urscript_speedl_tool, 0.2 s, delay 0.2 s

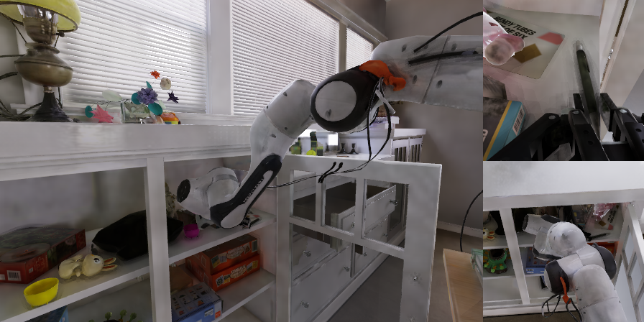R 12 347 874, 53 55 64, 77 1 -64, 23. Camera -28, 0 11 99, 100 1 0

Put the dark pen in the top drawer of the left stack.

speedl(in_tool([0.001, 0.002, 0.001, 0.01, 0.01, -0.01]), a=5)
rq_move(255)
